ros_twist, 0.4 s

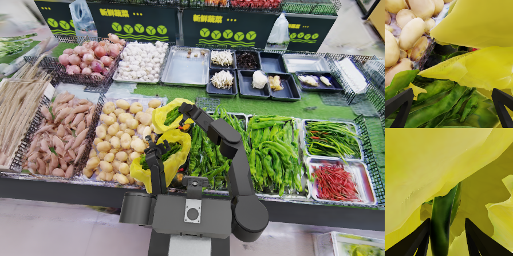R 680 113 226, 52 51 -69, 8 77 63, 43. L 439 224 182, 78 -1 -63, 31 -86 41, 99. Camera -163 5 1327, 54 2 -84, 7 -100 2

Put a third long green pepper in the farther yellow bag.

right_twist: {linear: {x: -0.041, y: -0.063, z: 0.072}, angular: {x: 0.22, y: 0.21, z: -0.39}}
right_gripper: {position: 0.045}
left_twist: {linear: {x: 0.000, y: 0.000, z: 0.000}, angular: {x: 0.00, y: 0.00, z: 0.00}}
left_gripper: {position: 0.099}
